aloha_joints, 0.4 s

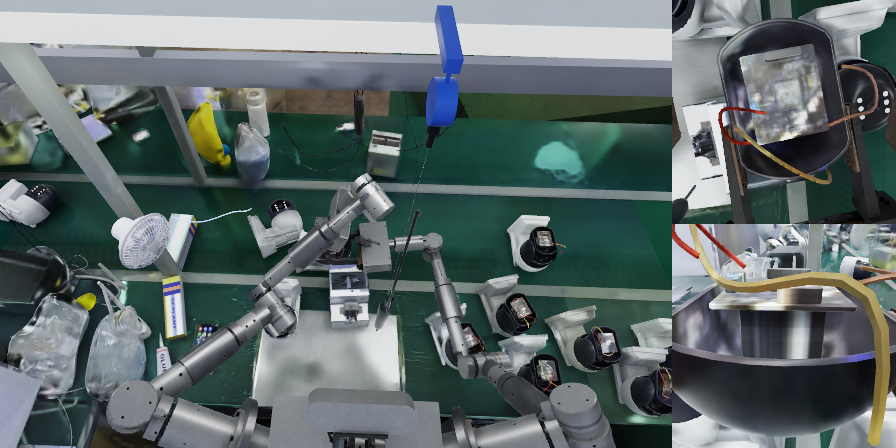R joints 140 -111 -65 -50 76 86 -89, 520 56 288, -9 99 -10, 100 9 0, 73. L joints -1 121 -89 -53 -5 134 -133, 512 79 367, 8 28 -96, 99 -10 6, 78. Camera -103 36 1376, 55 2 -83, 4 -100 1
[-0.012, 2.116, -1.561, -0.919, -0.089, 2.339, -2.328, 1.00, 2.448, -1.937, -1.131, -0.877, 1.320, 1.499, -1.548, 0.94]

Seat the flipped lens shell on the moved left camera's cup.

[0.165, 2.011, -1.353, -1.270, -0.274, 2.303, -1.742, 1.00, 2.455, -1.955, -1.086, -0.875, 1.278, 1.519, -0.947, 0.80]
